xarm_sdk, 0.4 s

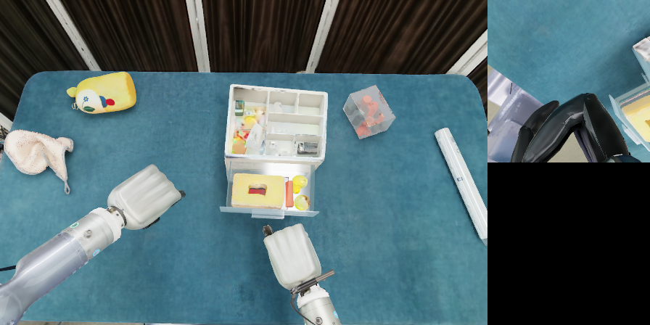R 331 -93 140, 10 36 -93, 86 44 26, 39, tips -26 96 113, -44 129 133, -38 81 81, -50 80 67, -57 81 48. L 385 141 222, -18 -18 -97, 74 -68 -1, 27, tips 14 94 114, 35 119 141, 32 78 86, 43 79 71, 57 78 60. Camera 244 -17 863, 36 0 -93, 2 -100 0
right.set_servo_cartesian([331.3, -92.9, 140.3, 164.6, -15.3, 121.2])
right.set_gripper_position(343)
right.move_thumb(-26.4, 95.9, 112.5)
right.move_index(-43.5, 129.4, 133.5)
right.move_middle(-38.0, 80.7, 81.1)
right.move_ring(-49.8, 80.3, 67.5)
right.move_little(-57.1, 81.3, 48.4)
left.set_servo_cartesian([384.5, 141.0, 222.0, -179.6, 14.6, 47.5])
left.set_gripper_position(237)
left.move_thumb(13.9, 94.0, 113.8)
left.move_index(35.2, 118.9, 140.7)
left.move_middle(31.9, 77.7, 86.1)
left.move_ring(43.4, 79.3, 70.9)
left.move_little(57.4, 77.9, 60.0)

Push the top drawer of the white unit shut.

right.set_servo_cartesian([339.1, -94.4, 140.1, 164.5, -15.0, 121.1])
right.set_gripper_position(340)
right.move_thumb(-26.0, 96.4, 111.7)
right.move_index(-43.5, 129.0, 133.4)
left.set_servo_cartesian([386.0, 141.4, 222.7, -179.6, 14.6, 47.6])
left.set_gripper_position(292)
left.move_thumb(13.7, 94.3, 113.1)
left.move_index(35.2, 118.8, 140.6)
